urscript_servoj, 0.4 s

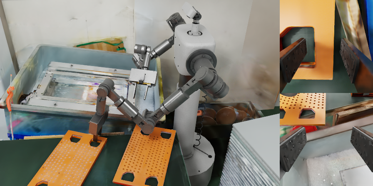R joints 148 -101 -129 -104 46 95 5, 345 132 127, 27 72 -63, 94 -35 0, 60. L joints -133 -93 108 -90 -12 122 -1, 608 356 32, 16 -6 -99, -38 -92 -1, 47. Camera 504 1620 1180, -9 -82 -56, -99 11 0
servoj([2.5749, -1.7591, -2.2593, -1.8133, 0.8034, 1.6540, 0.0900]) # right
rq_move(92) # right
servoj([-2.3191, -1.6168, 1.8791, -1.5754, -0.2172, 2.1239, -0.0116]) # left
rq_move(127) # left

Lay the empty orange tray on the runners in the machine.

rq_move(90) # right
servoj([-2.3678, -1.6168, 1.8698, -1.5840, -0.2359, 2.1844, -0.0146]) # left
